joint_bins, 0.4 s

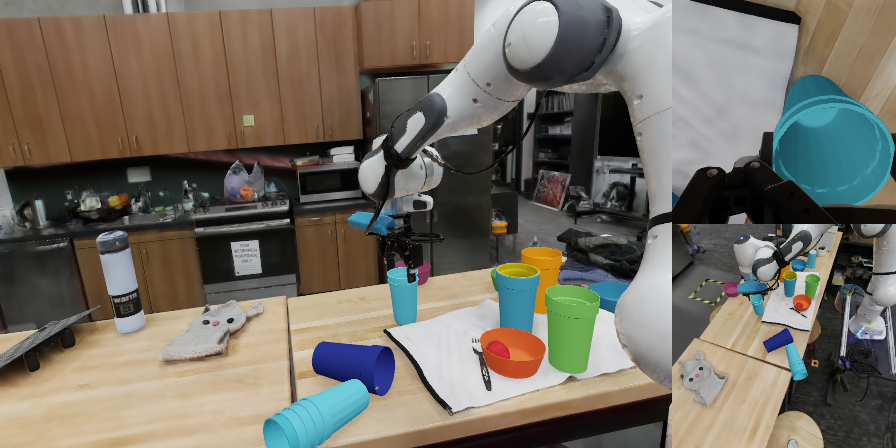R joints -3 21 12 -107 -8 126 87, 621 78 123, -3 -3 -100, 96 26 -3, 74. Camera -207 435 493, 94 -23 -24, -26 -96 -9

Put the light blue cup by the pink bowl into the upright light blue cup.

129 130 128 130 128 128 128 115
